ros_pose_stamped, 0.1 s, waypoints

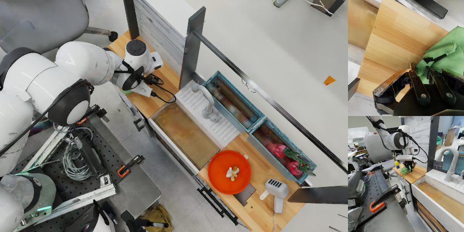R 576 153 130, -1 0 -100, -52 85 1, 25. Camera 395 -288 1368, 15 19 -97, 78 -63 0
pose: {position: {x: 0.5758, y: 0.1529, z: 0.1299}, orientation: {x: 0.272, y: -0.962, z: -0.002, w: 0.007}}
gripper: {position: 0.0253}

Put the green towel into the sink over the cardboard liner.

pose: {position: {x: 0.5759, y: 0.1507, z: 0.1460}, orientation: {x: 0.263, y: -0.965, z: 0.001, w: -0.002}}
gripper: {position: 0.0000}
